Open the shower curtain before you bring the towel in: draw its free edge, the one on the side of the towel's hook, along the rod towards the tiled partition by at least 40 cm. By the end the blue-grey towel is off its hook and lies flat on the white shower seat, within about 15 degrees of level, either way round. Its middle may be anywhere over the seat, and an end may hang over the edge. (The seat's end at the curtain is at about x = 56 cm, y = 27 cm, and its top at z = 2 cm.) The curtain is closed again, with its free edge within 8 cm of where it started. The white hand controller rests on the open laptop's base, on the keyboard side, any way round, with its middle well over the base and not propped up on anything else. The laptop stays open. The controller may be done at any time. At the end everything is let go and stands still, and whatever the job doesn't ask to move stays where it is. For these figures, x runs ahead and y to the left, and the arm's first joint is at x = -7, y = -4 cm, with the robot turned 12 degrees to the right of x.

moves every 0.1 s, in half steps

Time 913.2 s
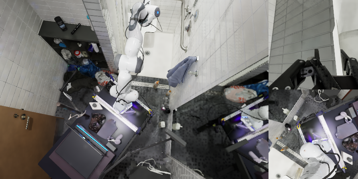C574 R497785526445557561425499434036e492752373

R502498496
R500500496
R500500496
R500500496
R500500496
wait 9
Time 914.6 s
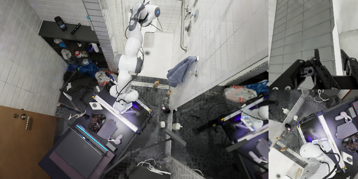C574 R498785525446557561425499434036e492752373

hold
hold
hold
hold
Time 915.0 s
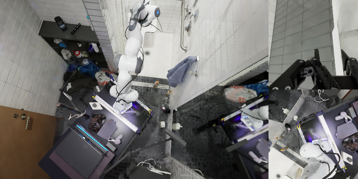C574 R498785525446557561425499434036e492752373

hold
R519500478495498496506
R539500456493498492506
R555500436488496488500
R545498444491496491500
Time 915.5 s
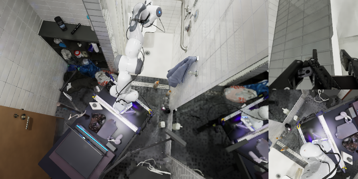C574 R503786520448562559425500434042e493751370

R546500440487494489505
R548506437486492487505
R553512430484490483500
R559516428480486477500
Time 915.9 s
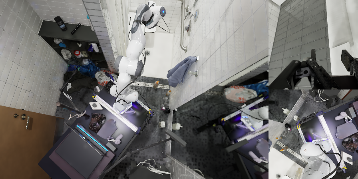C574 R511787510451570552428500431047e494749367

R559520428478484472500
R545514448483486474500
R545514453484484473508
R549518453483480472508
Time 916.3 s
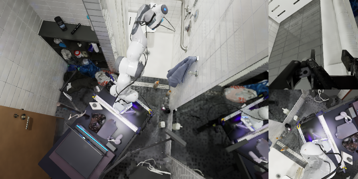C574 R519791499459582540432502427052e494748365

R542514463485482475507
R549514459485480475500
R555516455483478472500
R545512466487482476500
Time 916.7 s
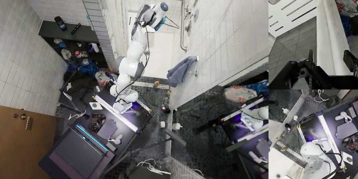C574 R526794490468590529438503422055e495748365

R549514463485480475508
R554518457483478472508
R545514466485480475506
R549514463486480473500
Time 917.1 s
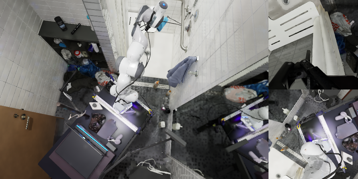C574 R534798483479596518444504417064e495748365

R553516459483480472500
R544512463485482475500
R546514460486482473507
R550516455485480471507
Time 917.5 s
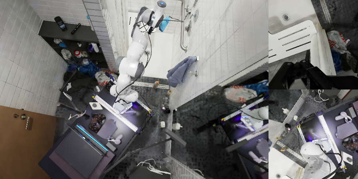C574 R543800476493599508450504413068e495748364

R541516460487482476506
R543518456486482473500
R551522454485480471500
R545520462488482474500
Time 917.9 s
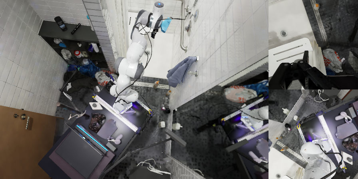C574 R550803469505600500455502411071e494747362

R549522463491482472505
R555524460491482469505
R546520464493482472500
R549522462491482472500
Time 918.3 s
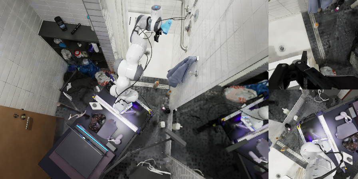C574 R560807461523597493461502408076e493746358

R555522460491482469500
R550520466493484472500
R552524465494484471500
R556524462493484468500
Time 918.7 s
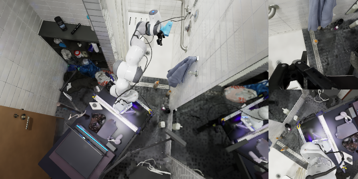C574 R570810454539591488467502406076e492745354

R550520466494486471500
R553522463497486470500
R559524464496488467500
R554522466499488471500
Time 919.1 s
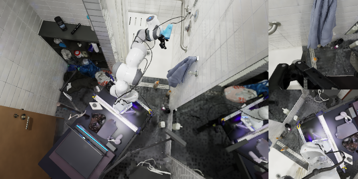C574 R580813448555582486473502404076e491744350

R557524465497488470505
R560522462498488468505
R553518468499490471500
R557522465499490471500
